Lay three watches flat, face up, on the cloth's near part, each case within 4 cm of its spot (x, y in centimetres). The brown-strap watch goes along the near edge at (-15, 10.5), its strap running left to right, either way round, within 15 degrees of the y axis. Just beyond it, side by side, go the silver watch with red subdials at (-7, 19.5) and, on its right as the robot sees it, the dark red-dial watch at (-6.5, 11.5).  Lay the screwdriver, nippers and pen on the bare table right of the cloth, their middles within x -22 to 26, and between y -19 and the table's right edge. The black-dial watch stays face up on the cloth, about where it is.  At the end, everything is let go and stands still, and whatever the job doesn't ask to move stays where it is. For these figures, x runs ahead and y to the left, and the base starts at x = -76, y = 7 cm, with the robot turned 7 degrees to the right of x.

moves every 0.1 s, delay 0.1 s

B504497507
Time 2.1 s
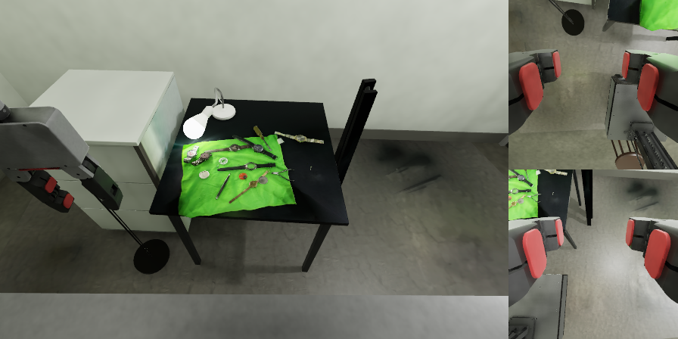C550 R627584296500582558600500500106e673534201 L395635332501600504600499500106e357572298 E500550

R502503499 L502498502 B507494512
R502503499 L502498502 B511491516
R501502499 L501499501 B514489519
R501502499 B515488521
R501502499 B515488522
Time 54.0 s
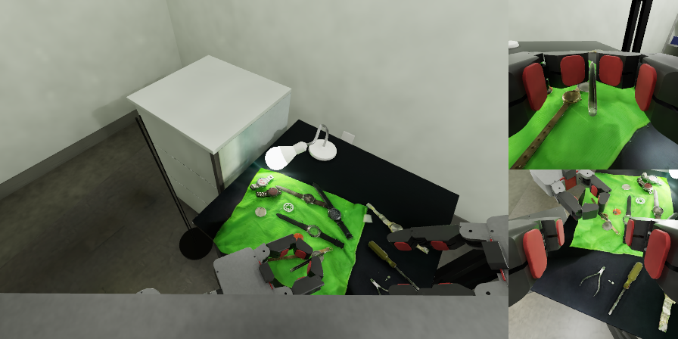C550 R581644293431569521533503594106e652502250 L552676305592513537538498408002e399637224 E500550

L564498429501509502499e519501513
L553502432501509503499e518500512
L539503442504508503499e516500510
L527502454502506503499e512499507
L515501474501503502499e506500506
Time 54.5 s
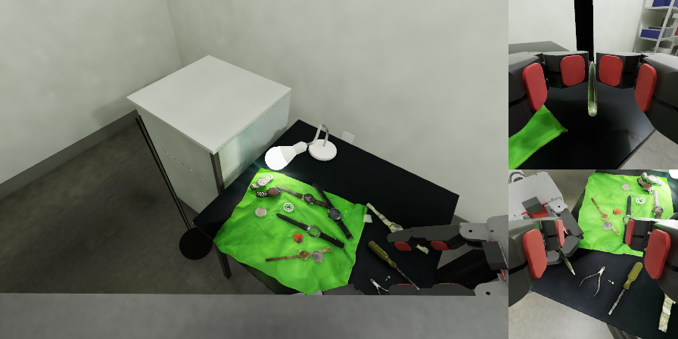C550 R581644293431569521533503594106e652502250 L578677271596517523523504403002e407638229 E500550

L505502491e502500501
L501500498
hold
hold
hold
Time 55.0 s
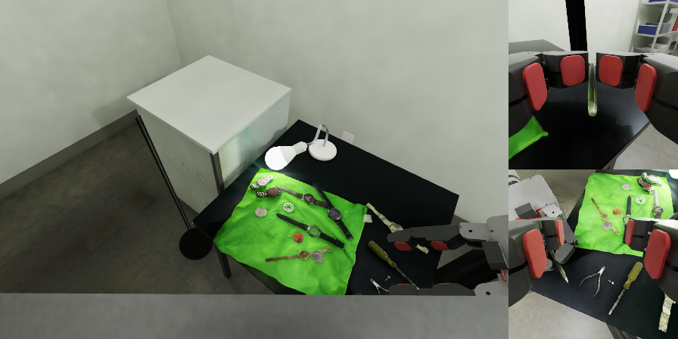C550 R581644293431569521533503594106e652502250 L579677269596517523522504403002e409637229 E500550

hold
L500506500
L500512500
L500514499
L500514500
L501513499
L499512500
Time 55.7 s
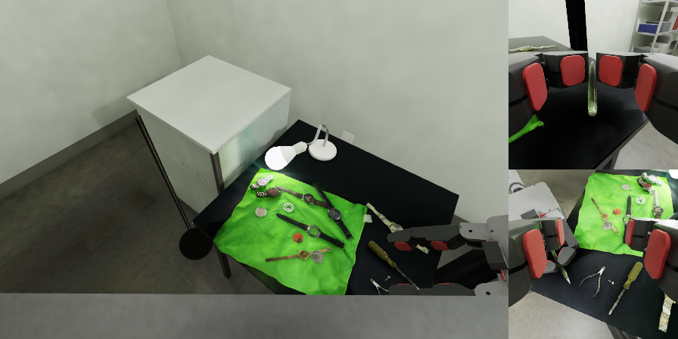C550 R581644293431569521533503594106e652502250 L579683269596517523522505403002e414636222 E500550

L500507500
L501506500
L501503500500500500540
L500500500500500500540
L500494501500500500540
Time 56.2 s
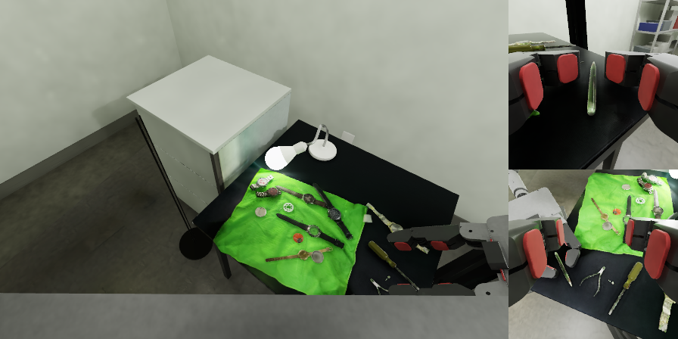C550 R581644293431569521533503594106e652502250 L579686269596517523522505403048e417635220 E500550

L500488501500500500525
L500487499500500500540
L500486499500500500540
L499487500500500500526
L500487501501500500507
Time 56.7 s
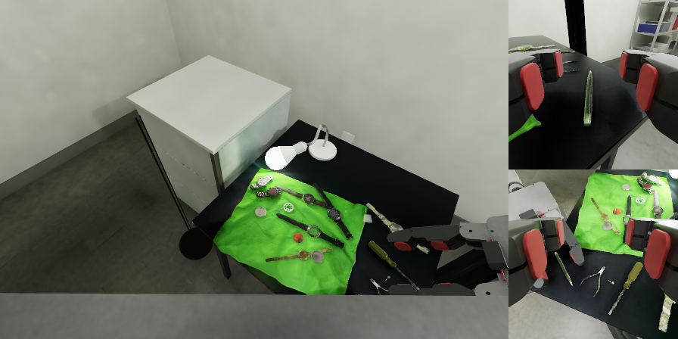C550 R581644293431569521533503594106e652502250 L579680268596517522522504403106e411637225 E500550

L500487501
L500486500
L499487501
L500491501
L500497500
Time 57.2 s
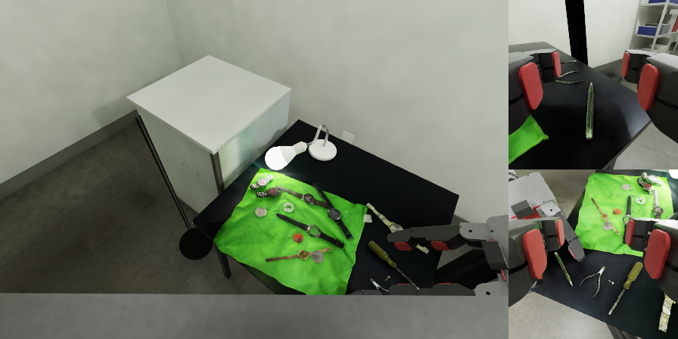C550 R581644293431569521533503594106e652502250 L579674269596517523522505403106e408638231 E500550

hold
hold
hold
hold
L500499502e499500502
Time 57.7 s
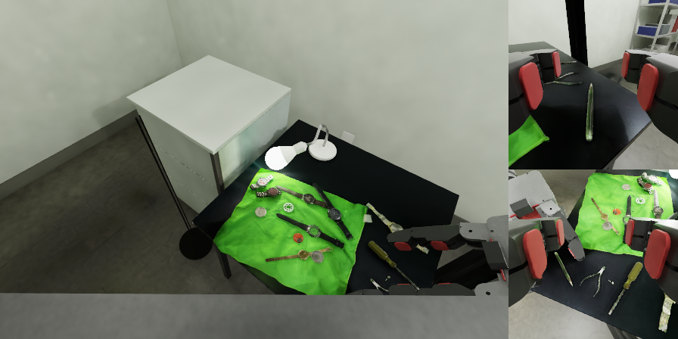C550 R581644293431569521533503594106e652502250 L579673269596517523522504403106e407638233 E500550

L499496507500499499500e499500503
L497493514500499498500e498500503
L495490521501499497500e497500505
L494487525501498497500e497500503
L492485531501497496500e497500504
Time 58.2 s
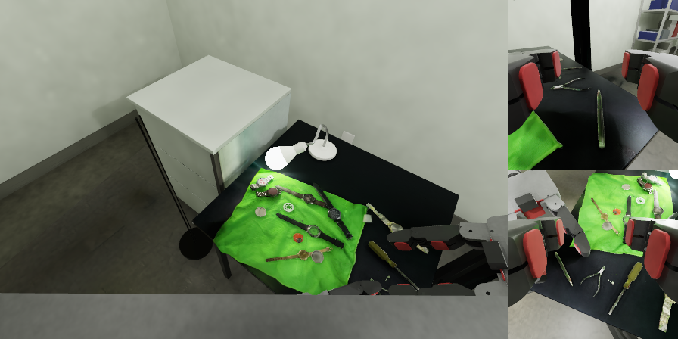C550 R581644293431569521533503594106e652502250 L578669276596513525524504403106e406638234 E500550

L490484535501497496500e497500504
L488482537501498496500e495500506
L486482538502499496500e495500505
L484484539503499497500e496500504
L482487540502498498500e495500506
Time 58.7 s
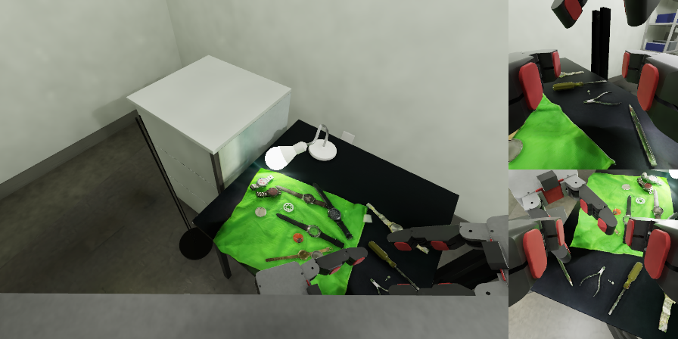C550 R581644293431569521533503594106e652502250 L571661297596506529529503404106e404638238 E500550

L480490540e494499508
L478493540e494499508
L475497542501499502500e494499508
L472502544500498503500e494499508
L470506545500497505500e494499508
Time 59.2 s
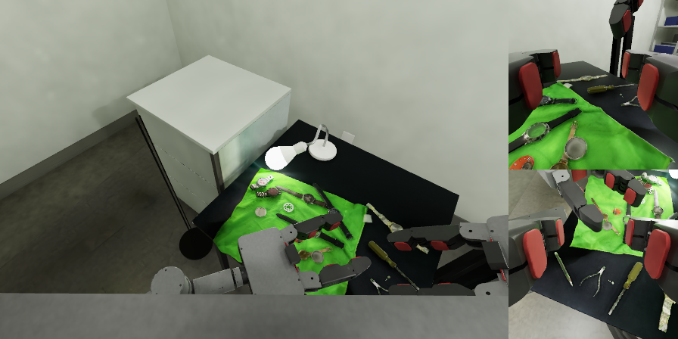C550 R581644293431569521533503594106e652502250 L559658319595507531531504405106e401638241 E500550

L467508546499496506500e494499507
L463512548499495507500e494499507
L460514549498494507500e494499508
L456514550497493508500e495498507
L452514550496492508500e496498507
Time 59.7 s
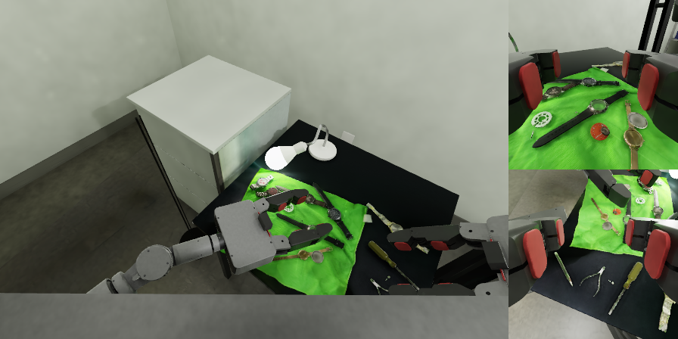C550 R581644293431569521533503594106e652502250 L539665345589520540540504408106e398637245 E500550

L451514549496491508500e496498506
L450513547497490507500e496498506
L449511545497490506500e496499505
L451508541497490506500e497499505
L455506535497490505500e497499504
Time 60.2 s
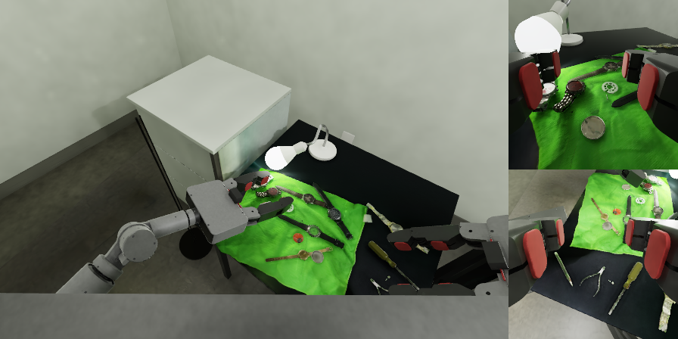C550 R581644293431569521533503594106e652502250 L511671371577534554556504417106e396636248 E500550

L460504530498491504500e497499503
L468502523498493503500e498499503
L476502516499495502500e499499503
L487501509e499500501
L496500503e500500501
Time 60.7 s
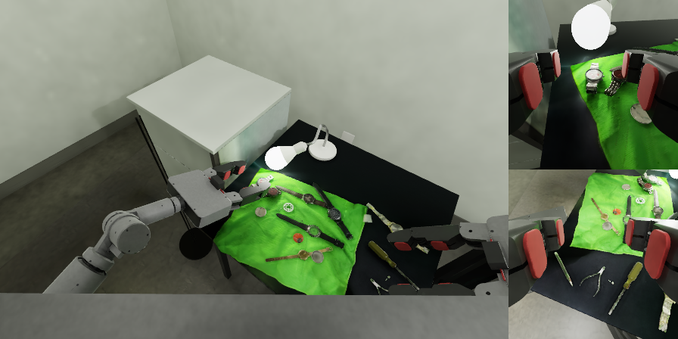C550 R581644293431569521533503594106e652502250 L496673382569539561565505424106e396636249 E500550

hold
hold
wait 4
L502506501497499503493
L503511502494499507493
L502508502495500505487
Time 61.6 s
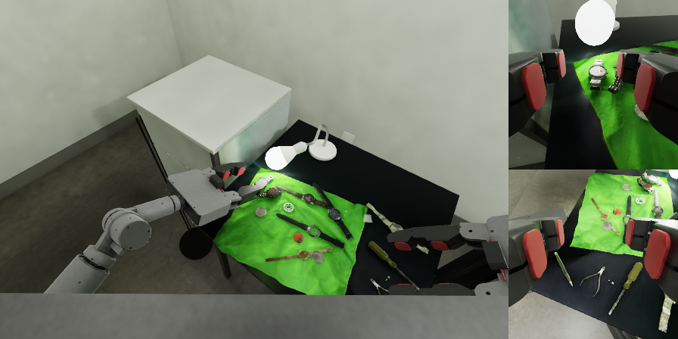C550 R581644293431569521533503595106e652502250 L496675382566545560565505425095e399635251 E500550

L502508502496500505487e504496515
L503510502494499507490
L502509502496499505487
L505506505499500501505e496497511
L507507507500500500489e492496513
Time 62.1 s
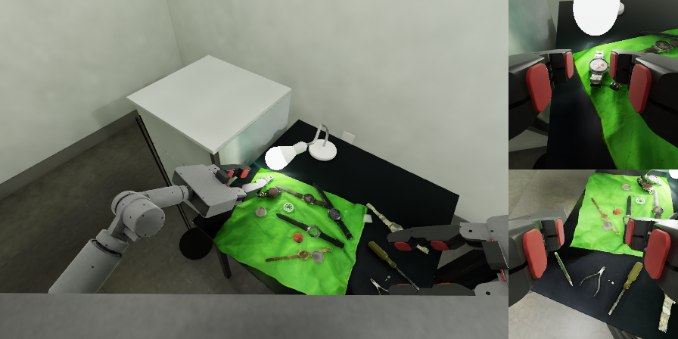C550 R581644293431569522533503594106e652502250 L498678385562553558566505425050e404633258 E500550

L506506507500500500506
L507505507500500500511
L508506508
L509506508e498496512
L508506508500500500506e495495513
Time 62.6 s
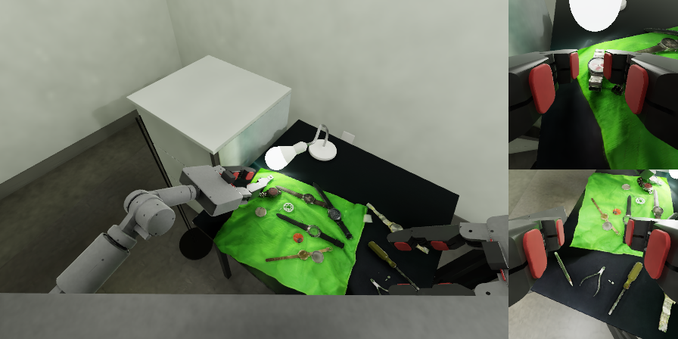C550 R581644293431569521533503594106e652502250 L502683388562554557566504425046e403632262 E500550

L508505508500500500512
L506505506
L506503505
L503503503500500500487
L501505500500500500487e491499505
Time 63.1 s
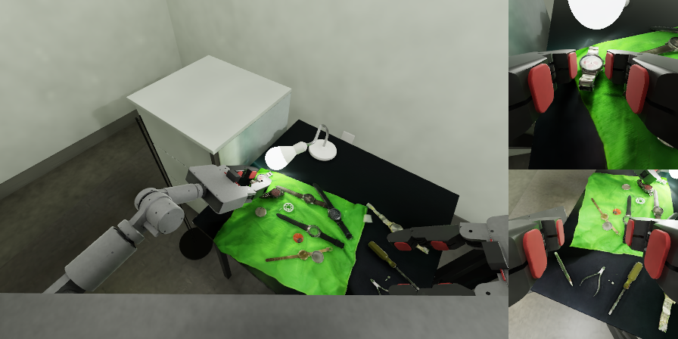C550 R581644293431569521533503594106e652502250 L505686391561554557566504425039e403630266 E500550

L500504500500500500487e491499504
L499501500500500500487
L500500500500500500492
L500500500500500500495
hold
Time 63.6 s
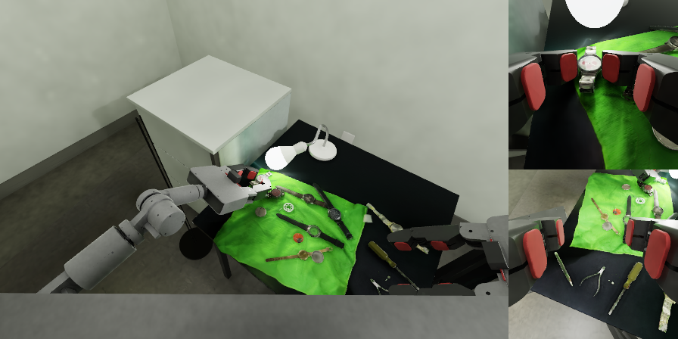C550 R581644293431569521533503594106e652502250 L505687390562554557566504425016e401630267 E500550

hold
hold
L500495500
L500490500
L498489498
L496488496
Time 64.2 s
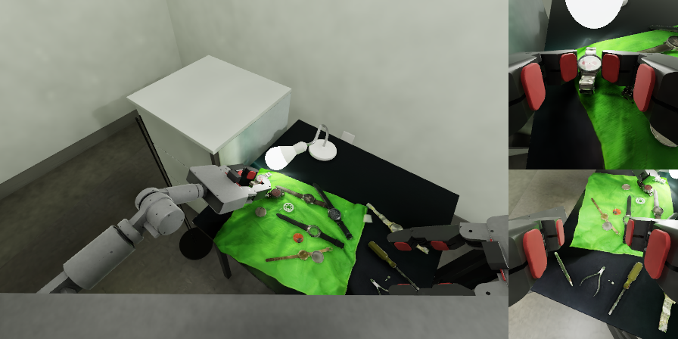C550 R581644293431569521533503594106e652502250 L505684390562555557565504425016e401630268 E500550

L496488495e489500501
L496487496e488499502
L494488497
L495488496
L497492498
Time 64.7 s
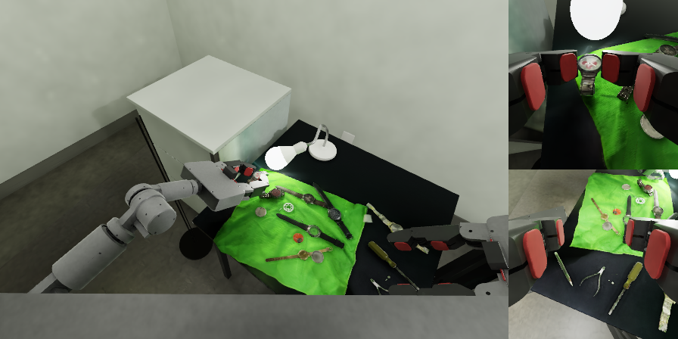C550 R581644293431569521533503594106e652502250 L502677388561555557566504425016e398630268 E500550

L499497499
hold
hold
hold
L499499498501501500497e494500500
L498498492502504500514e483499501
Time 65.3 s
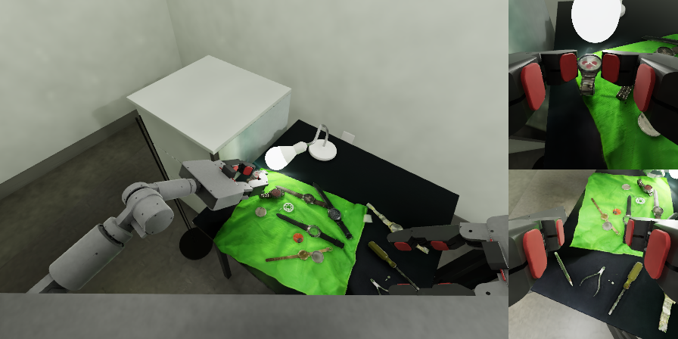C550 R581644293431569521533503594106e652502250 L502676388562554557565505425016e393629268 E500550

L496498483503508500496e469496502
L494498473503511501500e457493502
L493499462503513501500e450488502
L491501452502514501514e444483500
L486505446500514501496e443478499
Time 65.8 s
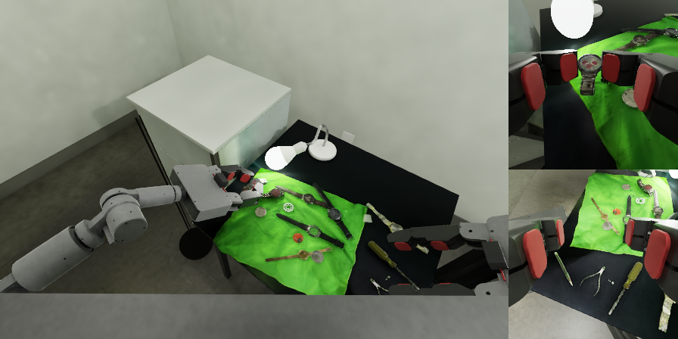C550 R581644293431569521533503594106e652502250 L498676371572552546549509413016e374624268 E500550

L484505443498513500500e446474498
L481507444496510500500e451472497
L483506450496508501514e460473497
L486503462497506500496e472478498
L490503478497504500500e483486499
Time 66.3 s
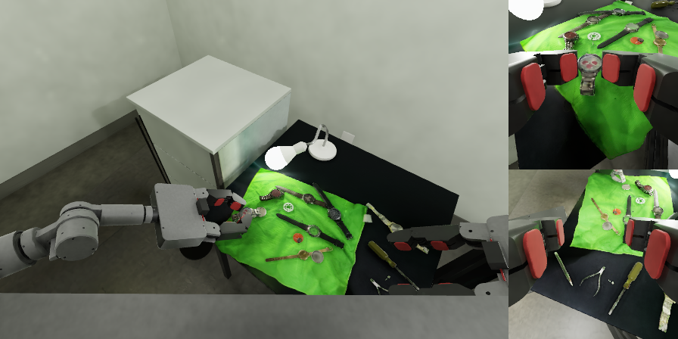C551 R581644293431569521533503594106e652502250 L490677344579554529532505405016e352613267 E500550

L496501492e495495500
L499501498500500500514
L500500500501500500496
hold
hold
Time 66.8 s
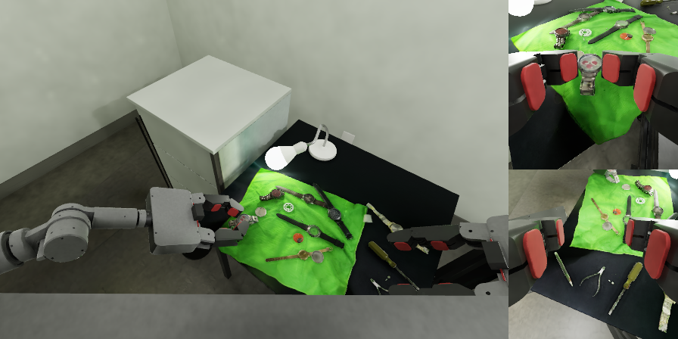C551 R581644293431569521533503594106e652502250 L489678342579555527530504405016e349611267 E500550

L500500500500500500514
L500506500500500500496
L499512499
L499513499
L499513499500500500514
L500507499500500500496e505509492
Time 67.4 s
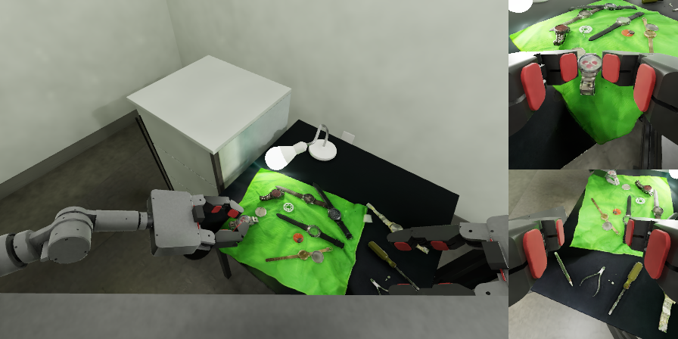C551 R581644293431569521533503594106e652502250 L489682342579554528530505405016e349612266 E500550

L500505500e506510492
L501508498
L500504500500500500540
L500500500500500500540
L500498500500500500540
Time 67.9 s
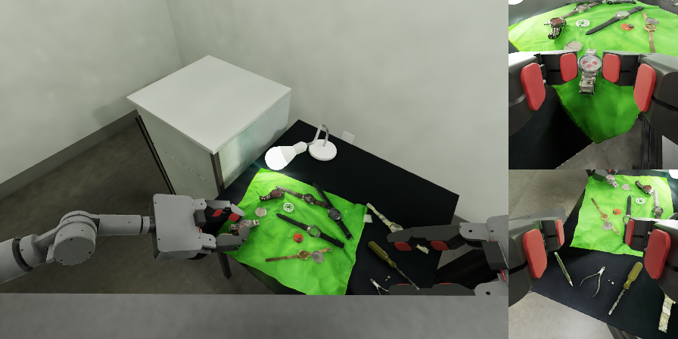C550 R581644293431569521533503594106e652502250 L490684341580554527530504405050e351614264 E500550

L500498500500500500524
L500499500500500500525e503504495
L500498500500500500513e503505495
L499493499
L498489498500500500505
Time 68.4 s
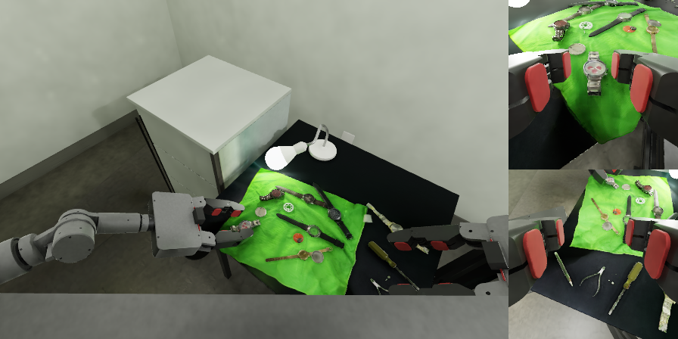C550 R581644293431569521533503594106e652502250 L490682341580554527530504405074e351615263 E500550

L498490498500500500510
L496491499500500500522
L495489499500500500525
L494488498500500500506
L496492498
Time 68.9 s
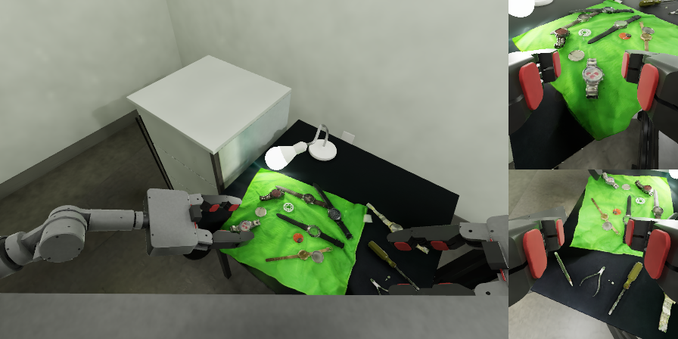C551 R581644293431569521533503594106e652502250 L488676341580554528530505405106e349613263 E500550

L498497500
hold
hold
hold
L503500502e503503500
L510501508502499499500e512511498
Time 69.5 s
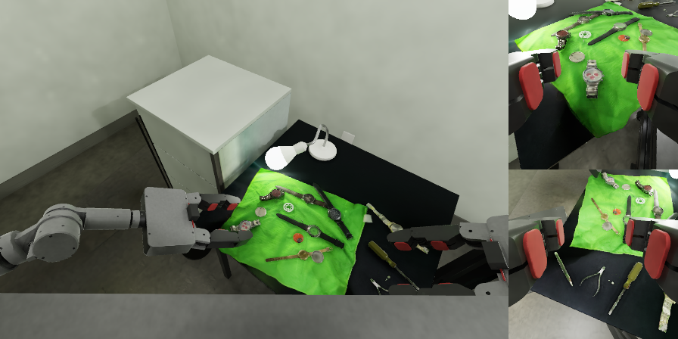C551 R581644293431569521533503595106e652502250 L487676340580554527530504405106e351615262 E500550

L518501516503496498500e522521494
L525499524504494497500e534529492
L530499528504493497500e544533489
L532499531503491496500e552533486
L530499533502489496500e557530483
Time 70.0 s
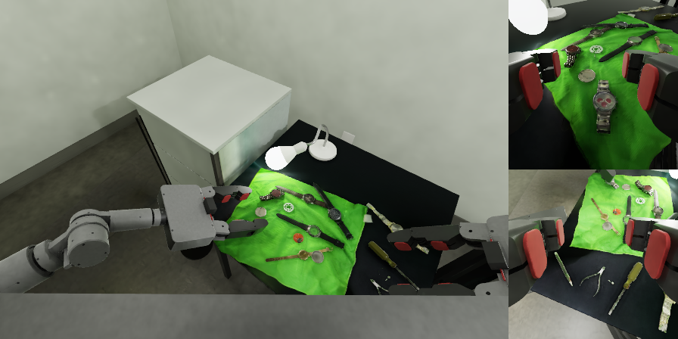C550 R581644293431569521533503594106e652502250 L501674354579547540541509409106e368626258 E500550

L527499530501488497500e560525481
L524498528500489497500e560519482
L519500524499489498500e555512483
L515500518499490499500e546507485
L510499513499493499500e535503488
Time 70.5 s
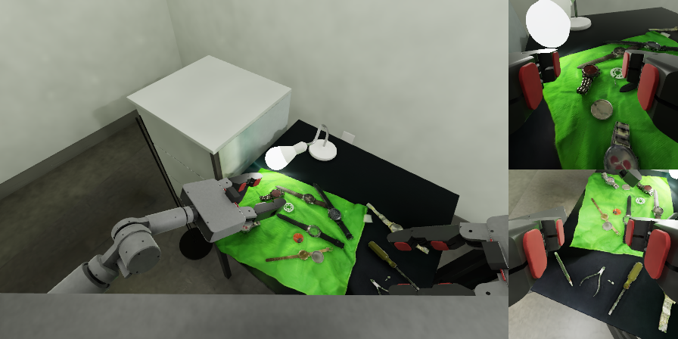C550 R581644293431569521533503594106e652502250 L512674368571544556559507420106e394636250 E500550

L505501507499496499500e521501493
L503500502e508500497
hold
hold
hold
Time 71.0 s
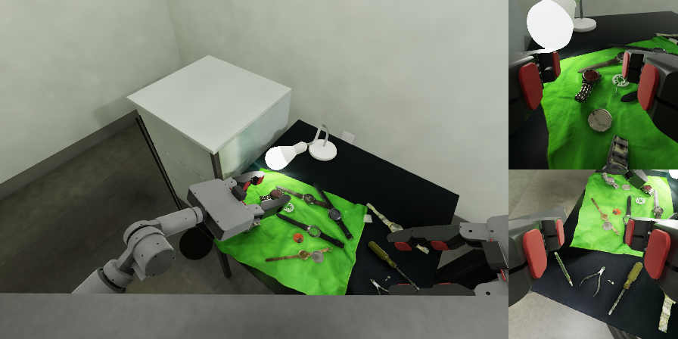C550 R581644293431569521533503594106e652502250 L514674369569544557562505421106e402637247 E500550

hold
L502505502500500500493
L504511504499500500493
L505512505499500500487
L505511505500500500487
L505511505500500501495
L505512505499500501487e498498510
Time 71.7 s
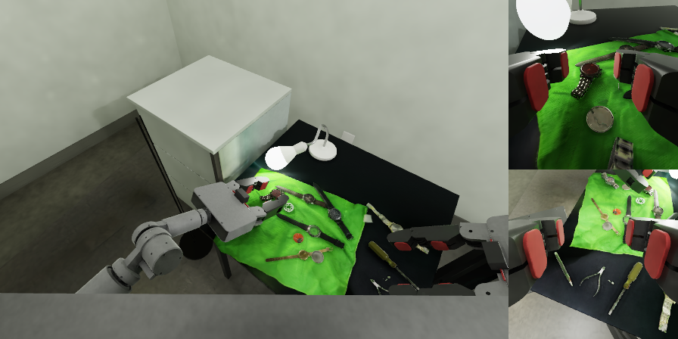C550 R581644293431569521533503594106e652502250 L516682371569546556562504421058e403636249 E500550

L504508504499500500506e494498510
L504507505
L506509505
L505505504
L502502502501500500505
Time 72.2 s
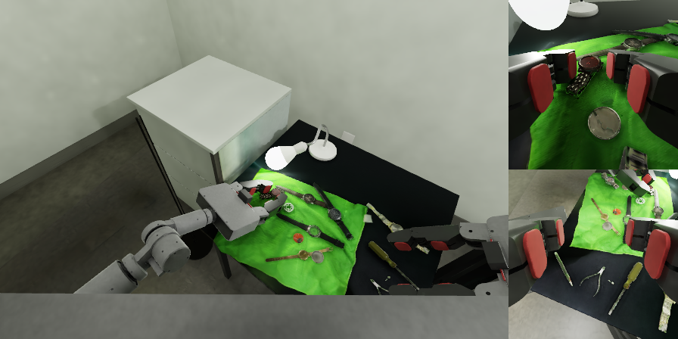C550 R581644293431569521533503594106e652502250 L518686374568546557562504422058e403635253 E500550

L501502501500500500509
L501503501500500500487e494499505
L501505500500500500487e493499505
L500503500500500500487
L500501500500500500487
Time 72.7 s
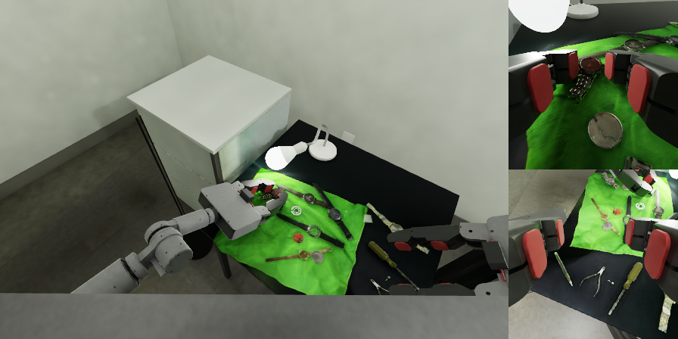C550 R581644293431569521533503594106e652502250 L519686375569545557562504422040e403635255 E500550

L499500500500500500487
L500499500500500500487
L500500500500500500491
L500500500500500500495
hold
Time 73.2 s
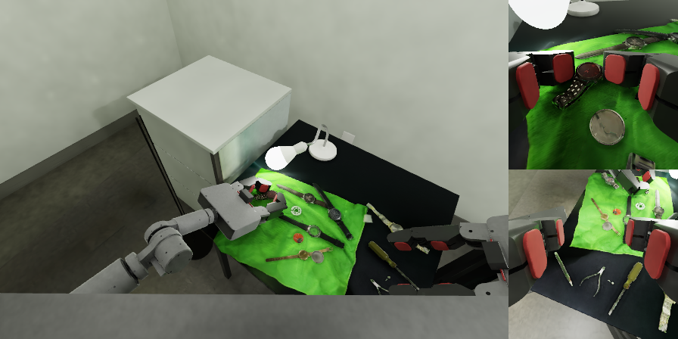C550 R581644293431569521533503594106e652502250 L518687375568546557562505422006e402635255 E500550

hold
hold
L500495500
L500490500
L498489498
L496488496
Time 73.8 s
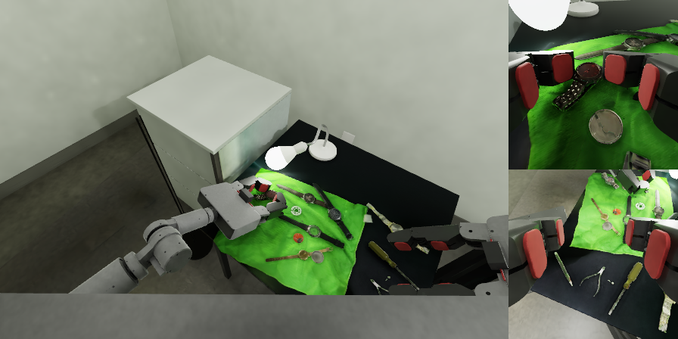C550 R581644293431569521533503594106e652502250 L518684374568546557562504422006e402635255 E500550

L495488496
L495488496
L495488496e490500501
L495489495e489500501
L497494498
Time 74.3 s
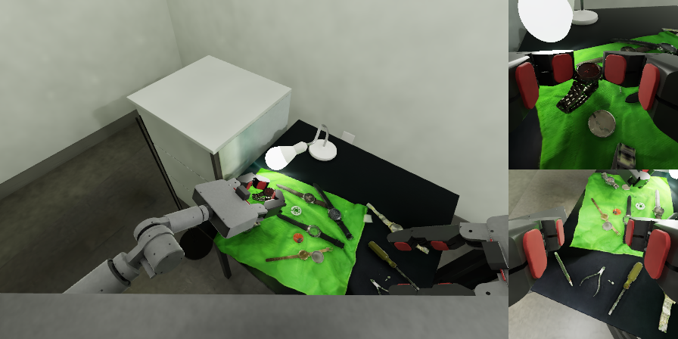C550 R581644293431569521533503594106e652502250 L516678371568546557562504422006e399635253 E500550

hold
hold
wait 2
L502501481501502501497e493502490
L508500435501507501497e475506470
L514496399500510500497e463505457
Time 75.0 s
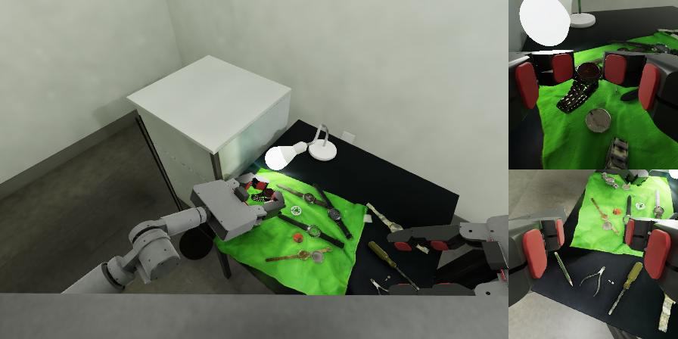C550 R581644293431569522533503594106e652502250 L517676360571545554558506419006e395636250 E500550

L511497413498508499497e469502465
L504498461499503500497e486500484
L500499493
hold
hold
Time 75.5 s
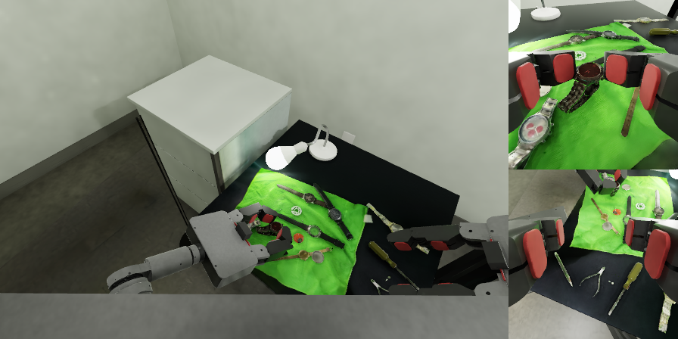C550 R581644293431569521533503594106e652502250 L520676337574547548553504415006e385637239 E500550

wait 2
L500506500
L499512500501500499497
L500513499
L499514500
L499512500
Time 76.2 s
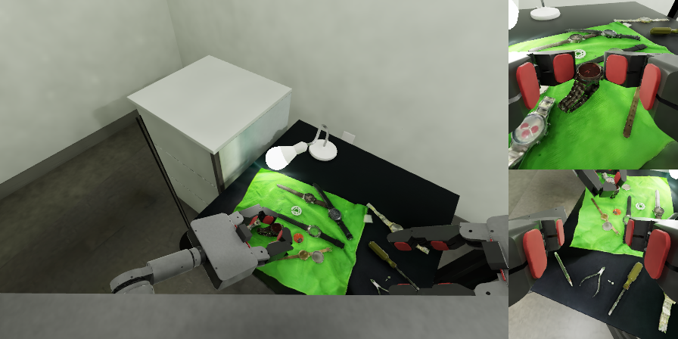C550 R581644293431569521533503594106e652502250 L520681337575545549553504415006e385637238 E500550

L500510500
L500509500
L500503500500501500540
L500500500500501500540
L500498500501500500540e506501492
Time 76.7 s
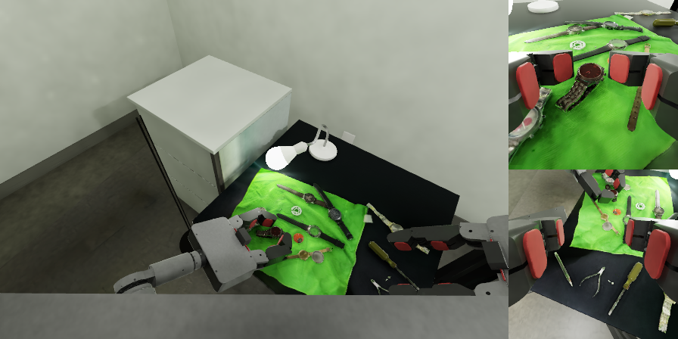C550 R581644293431569521533503594106e652502250 L520684337575545548552504415050e385637237 E500550

L500498500501500500529e508502490
L500499500499500500524
L500498500499500499516
L499493499
L498488498500500500505
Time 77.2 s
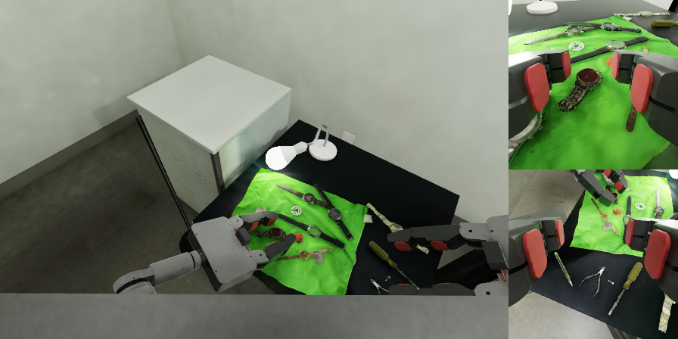C550 R581644293431569521533503594106e652502250 L520682337575545548552504415076e386637236 E500550

L498490499500500501508
L497491498500500500525
L496489497500500500525e500500494
L495489496500500500506e501500493
L497492498
